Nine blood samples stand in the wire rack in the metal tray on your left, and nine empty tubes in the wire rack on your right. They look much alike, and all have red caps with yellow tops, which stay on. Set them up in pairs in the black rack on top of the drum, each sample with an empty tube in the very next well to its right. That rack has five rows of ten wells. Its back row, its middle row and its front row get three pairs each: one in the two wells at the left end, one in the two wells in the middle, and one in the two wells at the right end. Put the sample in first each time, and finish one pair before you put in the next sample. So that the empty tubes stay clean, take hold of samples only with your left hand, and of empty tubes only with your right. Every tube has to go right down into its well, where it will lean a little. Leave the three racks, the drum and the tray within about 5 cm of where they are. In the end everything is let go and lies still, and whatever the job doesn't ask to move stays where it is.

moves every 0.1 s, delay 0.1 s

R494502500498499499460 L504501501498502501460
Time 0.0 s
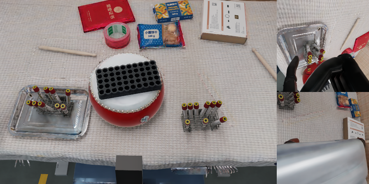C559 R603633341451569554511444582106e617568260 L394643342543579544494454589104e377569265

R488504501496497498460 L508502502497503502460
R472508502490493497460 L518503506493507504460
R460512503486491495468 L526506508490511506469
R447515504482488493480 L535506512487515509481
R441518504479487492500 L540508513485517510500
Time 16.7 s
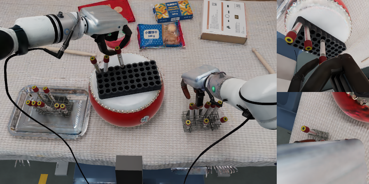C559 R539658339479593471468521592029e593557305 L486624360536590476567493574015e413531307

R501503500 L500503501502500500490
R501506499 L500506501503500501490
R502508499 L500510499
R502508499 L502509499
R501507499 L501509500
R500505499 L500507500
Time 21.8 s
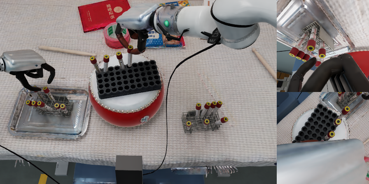C559 R494624361466590473431496572014e581542310 L425659354541582460566505575028e392564300

R499502502 L500508498
R499505501 L499506498
R500507501 L499505499
R500508500 L500506499
R500504501 L499503500
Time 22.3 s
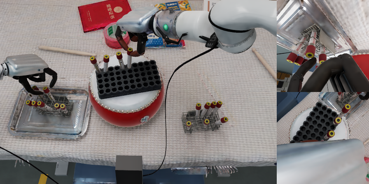C559 R493627361466590473431496572014e581546311 L425663353540582459566505575028e392567300

R500504501 L499502501
R500505501
R500506500
R500504500 L499500501500500500469
R500503501 L499501501500500500469
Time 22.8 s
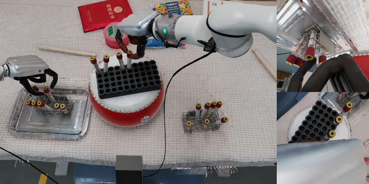C559 R493629361466590473431496572014e581548312 L425663353540582459566505575014e392568300

L500501500500500500489
L500501499499500500489
L499500499499500500489
hold
hold
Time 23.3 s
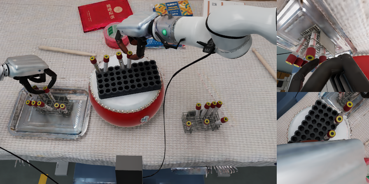C559 R493630361466590473431496573014e581549312 L425664353541582459566505575014e392567300

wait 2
R500499500500500501526 L500492500504500503490
R500499500500500501526 L501485500508500505490
R500495499501501501517 L499472502505498503490
R500490498502502503505 L496466505
R506483497504503505500 L503456507501499499490
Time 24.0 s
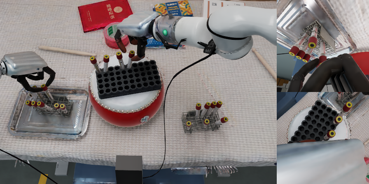C559 R493629361464590474432494573029e583549311 L425657352536586464566504575014e391558298

R512481496505505506500 L512450505500500498490
R524491492504505504500 L532447501499500497490
R534503489502505503500 L546449498499501498490
R544518485499504500500 L561456494499501496490
R547526483498502497500 L564462495499500496490
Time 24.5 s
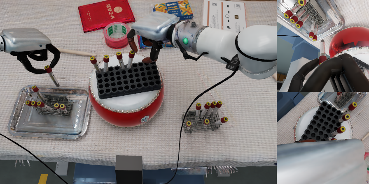C559 R503626356457588481437486577029e595553303 L439634353540584462566503575014e394538296

R547532481496501495500 L568470494499501497490
R547535480494501494500 L570475495501501498490
R546536480493500492500 L573482497502500498490
R546537481492499491500 L574488498501500498490
R543535481492498491500 L575495503502500499490
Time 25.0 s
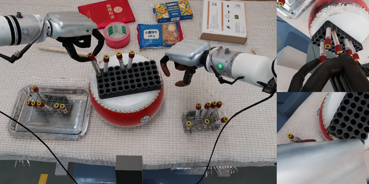C559 R526642347466590473437499578029e606557291 L472622352540585465567498574014e402529297

R540534482492498491500 L576500509504500500490
R532527485494499493500 L565505519506499502490
R527522488495499494500 L551508525508499504490
R518515492496499496500 L528506522507499504490
R512509494497500497500 L516504514504500502490
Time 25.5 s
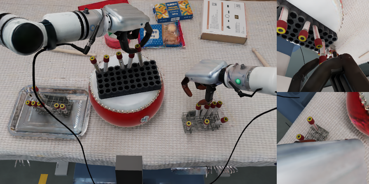C559 R542656340478590462437516576029e608557288 L501623360537589475567493574014e424530311

R505504497 L506502507
R502501499 L502501502
hold
hold
hold
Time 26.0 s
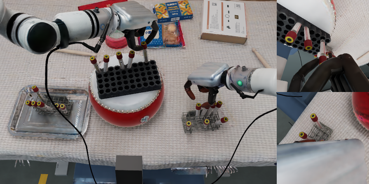C559 R544658339479590461437518575029e608557288 L503624363536590477567492573014e429531313

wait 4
R501503499 L501503501502500501490
R501506498 L501506501505499501490
R500509498 L501509499503499500490
R500509499 L501510499
R500508499 L500509501
R500505499 L499506501
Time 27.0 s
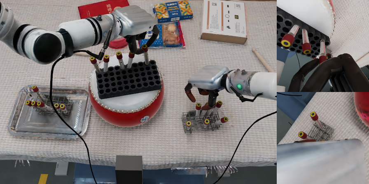C559 R545661338479590461437519576029e609560288 L504627363536591481567490574014e432534315

R500505499 L499506501
R500506499 L500506501
R499506499 L500507501
R500505499 L500504501
R500503500 L499502501
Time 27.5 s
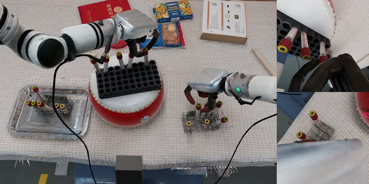C559 R545663338479590461437519576029e609562287 L504630363536591481567490574014e432536316

R499501500501499500468
R499501500501499501468
R499500501500499501490
R499500501500500500490
R499500500500500500490
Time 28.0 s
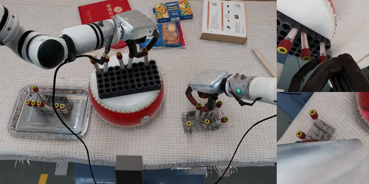C559 R545664338479590461437518575014e609563286 L504630363536591481567490574014e432536317

hold
hold
hold
hold
R500496500503500501490 L500500500500500500525
R501493499506500503490 L500500500500500500525
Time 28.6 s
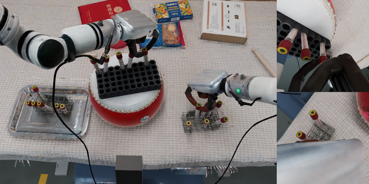C559 R545663338479590462437517575014e610563286 L504630363536592481567489574014e432536316

R500487499505500502490 L500493499499500500517
R500482501 L500486498498499500505
R499477504 L490476497497498499500
R500477505 L479471496495498498500
R498473505 L455479496494498499500
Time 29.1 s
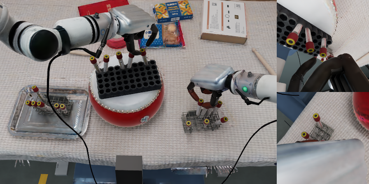C559 R545656338477591466436513576014e611559282 L501624362537590478565492575028e428532313

R497470506 L439489496494498500500
R489466512501499501490 L429503495493498501500
R483463516 L433508496495500501500
R487476511 L453509499
R485480512502498501490 L455513501500500502500
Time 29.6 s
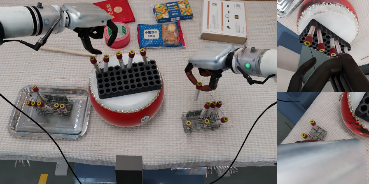C559 R541640343476591467436511576014e607545285 L475622359539586468564499577028e402532300

R489488507 L469511499499500501500
R483480514502499501490 L454519499499501503500
R476476518501499502490 L448525497497501500500
R469471525503498503490 L434536497497501502500
R468477523502498504490 L440539494497501500500
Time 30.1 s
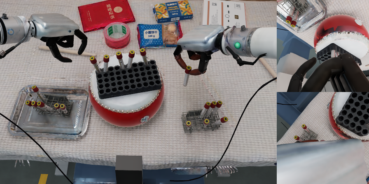C559 R531630350474591468434507575014e602539290 L452631359539585465564502577028e396537296

R467480522502497504490 L442541494497501499500
R468488519502497504490 L445542494497501498500
R470494516502498504490 L447541495498501499500
R476500512501498504490 L457535495498501499500
R480501510501499503490 L464530495
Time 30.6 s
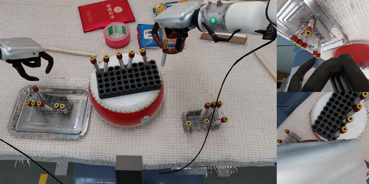C559 R517623361469590471432500573014e594539299 L424650357540583461565505576028e391555299

R486502506 L478520497499501499500
R490502504500499501490 L486513497
R496502502 L495505500
R498500499 L498503499
hold
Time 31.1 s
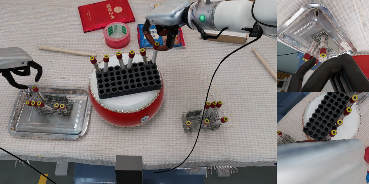C559 R512624363467590471431498572014e592542302 L414658355540582459565505576028e391570298

hold
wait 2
R499503503501500501490 L502503500
R499506506 L502505500
R500509504 L502507499
R499508501 L501508499
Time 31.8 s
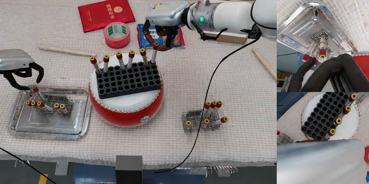C559 R512625364466590472431496572014e593545303 L415659355540582459566505575028e392571298

R499508500 L501507499
R499505501 L501504500
R499505500 L500504501
R500507500 L501506501
R500507500 L501505500
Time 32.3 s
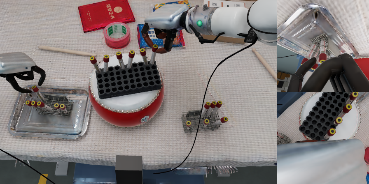C559 R511628364466590472431496572014e593547304 L416662354540582459566505575028e392573298

R500505500 L501503500
R500503500
R501503500 L500500501500500499468
R501502500 L500500501500500499468
L500500500500500500489
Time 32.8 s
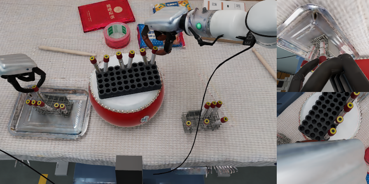C559 R511630364466590472431496572014e593549304 L416664354541582459566505575014e392575298

L500500500500500500489
L499500500500500500489
hold
hold
hold
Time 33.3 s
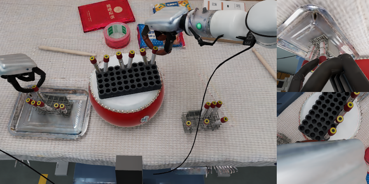C559 R511630365466590472431496572014e593549304 L416664354541582459566505575014e392574298

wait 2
R500500500500500500525 L501494499504500503490
R500500500500500500525 L501487499508500506490
R498496498502501502517 L499475502505498503490
R497492496503502504506 L496468506
R500486492505505508500 L498463508
R505482489507508511500 L502460507501501501490
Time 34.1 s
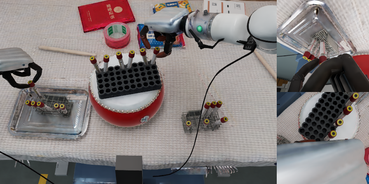C559 R510628363462589475433492573029e596551301 L416655354537586465565503576014e389560296

R521493483505510510500 L518458503502502501490
R533504479502511509500 L533457499503503501490
R544522477497511504500 L550458495504504500490
R547532477494511501500 L554461495505504500490
R547539479490510498500 L559467491505504500490
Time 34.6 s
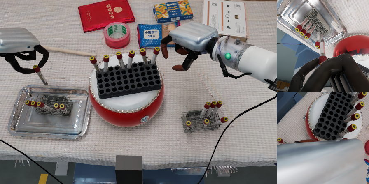C559 R524630353447584485447482583029e610562285 L430635354534588467569501573014e391540294

R545542478488509496500 L560472491505505500490
R544542481487508495500 L562478490505505499490
R543542482486508494500 L561482491506505498490
R535534485488507494500 L552489490503504498490
R528527487490505496500 L543494492502503498490
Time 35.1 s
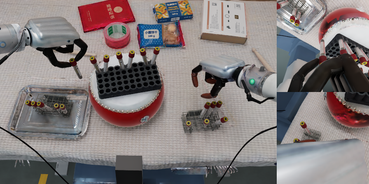C559 R546651343451583474460505592029e614563276 L459624349531591474575493566014e394531291

R518517493494503497500 L529499495
R512512495496502498500 L520500495500501498490
R505504498 L509501498
R503501500 L504500499
hold
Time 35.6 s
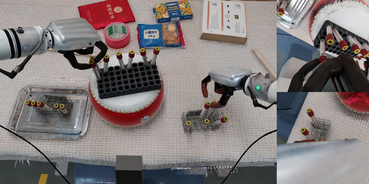C559 R553658340453583469464514592029e613562277 L470624348532591475577491564014e394534293

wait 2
R500502500 L500502500
R500505499 L500505500
R499508498 L501509500
R499508498 L501509500
R499507499 L501508499
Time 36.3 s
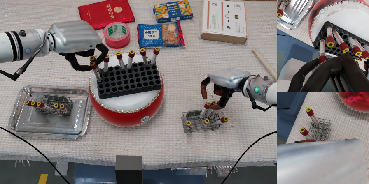C559 R552660340453583469464514592029e613564277 L470626348532591475577491563014e394536294

R500506499 L500506500
R500506498 L501506500
R499506498 L501507501
R499506498 L501507500
R500504499 L500504500
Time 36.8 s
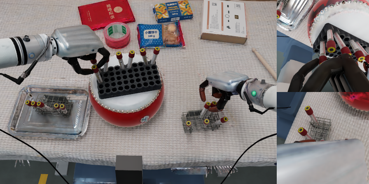C559 R552663339453583469464514592030e613566277 L471629348532591475577491563014e393539295

R500502500 L500502500
R500501500500501500468
R500501499500501500468
R499501499500500500491
R499501499500500500491
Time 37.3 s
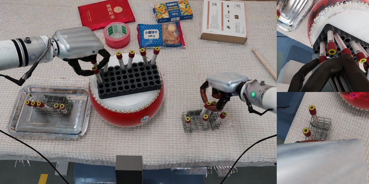C559 R552664339453583470465514593014e613567277 L471630347532591475577491563014e393540296

R500501499500500500491
R500500500
hold
R499493499504500497491 L500500500501500500525
R499486499508500494491 L500499500501500500525
R502476503505500496491 L503496496502500497517
R507470507 L504493494503500496505
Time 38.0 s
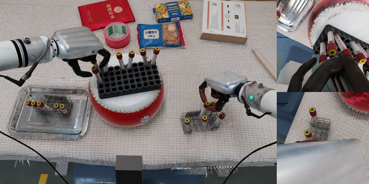C559 R551660338456586474465510593014e613564278 L471630347532591476577489563027e392541295

R502461509501499500491 L500488490506499492500
R495456508501497500491 L496483488509499489500
R477451508501493501491 L479491488508497489500
R463449508500489501491 L466500489507495491500
R448454506501485502491 L451516493505493495500
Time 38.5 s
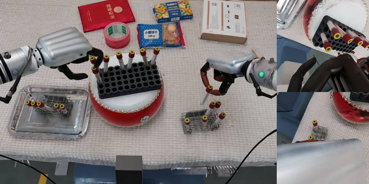C559 R546640341457586471459510591014e609545281 L467625343547587487572470563028e386545288

R443460506502483502491 L446525494502492496500
R437468504502480503491 L443533496500491499500
R436473507503479502491 L446534497499491500500
R432480508505478503491 L447536499498491501500
R430486508506477503491 L447537499498491502500
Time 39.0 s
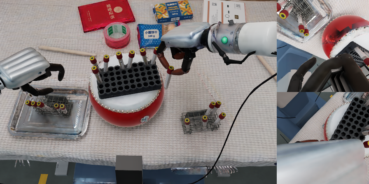C559 R516623344465586462432505573014e597536293 L440638340552585496560467572028e380556279

R432495508508477503491 L450536499497491503500
R432499509509476502491 L453534499496491503500
R443504507507480502491 L461528500497493502500
R452504506506483502491 L468524500498494502500
R469504503504489501491 L480516500499496502500
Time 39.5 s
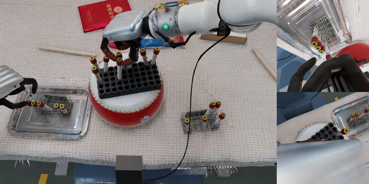C559 R486622349477590463410495543014e584548310 L417654340550586498550473582028e379567276

R480501501502493501491 L487510500
R491500501501497501491 L494504501
R496499501 L497502500
R499499501
R499498501
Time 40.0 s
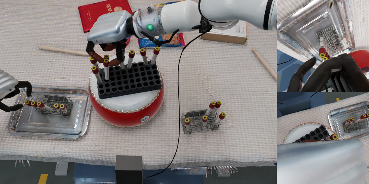C559 R479624349479590463407493535014e580555314 L413658340549587498548474584028e380570276

R499498502
R499498502
hold
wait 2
R500500499501502500491
R501500499501504500491
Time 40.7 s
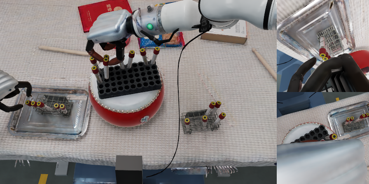C559 R478623350478590463407492535014e579554313 L413658340549587498548474584028e380570276

R503501499502510500491
R503500499502515501491
R503500499503515501491
R503499502503515502491
R502500501502511502491
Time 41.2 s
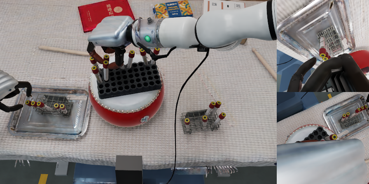C559 R479624348471591470415489552014e576544313 L413658340549587498548474584028e380570276

R502500502501507501491
R502500502501504500491
R502500500
R502500500
R503500501
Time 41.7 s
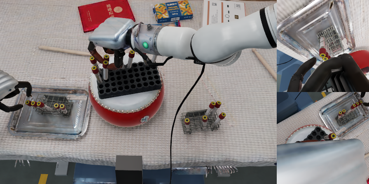C559 R479623348467591474420487559014e572541313 L413658340549587498548474584028e380570276

R502500501
hold
hold
hold
R500503500 L501503501
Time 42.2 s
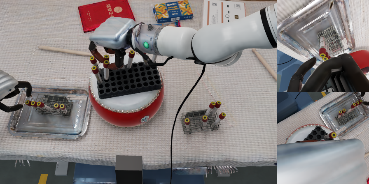C559 R479623348467591475420488559014e572541313 L413658340549587498548474584028e380570276

R500506500 L501506501
R499510500 L502508501
R499510501 L502507502
R499509500 L502506502
R499507500 L501505502
